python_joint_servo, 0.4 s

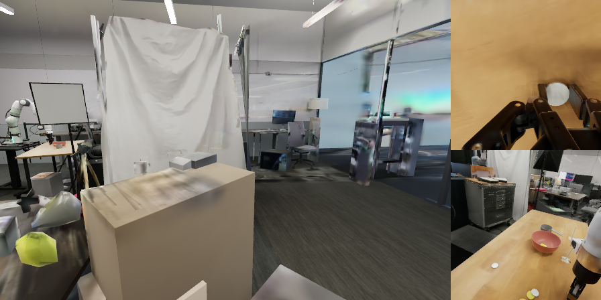R joints 24 23 -9 -148 16 171 0, 421 92 13, 0 0 -100, -1 100 0, 27. Camera 2899 -3476 615, 7 98 -20, 100 -7 0
arm.servo_j([0.425, 0.408, -0.152, -2.577, 0.278, 2.986, 0.002])
arm.gripper.move(0.027)

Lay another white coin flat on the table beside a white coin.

arm.servo_j([0.489, 0.343, -0.249, -2.422, 0.181, 2.764, 0.079])
arm.gripper.move(0.000)
